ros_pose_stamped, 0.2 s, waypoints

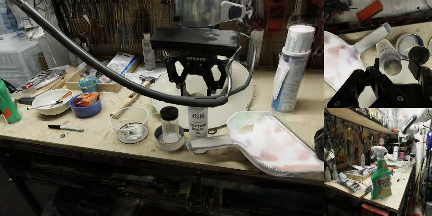R 424 -562 170, -1 2 -100, 13 99 2, 58. Camera -25 -627 449, 79 27 -56, 27 -96 -8
pose: {position: {x: 0.4240, y: -0.5618, z: 0.1700}, orientation: {x: -0.065, y: -0.998, z: -0.010, w: 0.008}}
gripper: {position: 0.0579}

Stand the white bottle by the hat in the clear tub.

pose: {position: {x: 0.4300, y: -0.5645, z: 0.1595}, orientation: {x: -0.062, y: -0.998, z: 0.000, w: 0.000}}
gripper: {position: 0.0578}
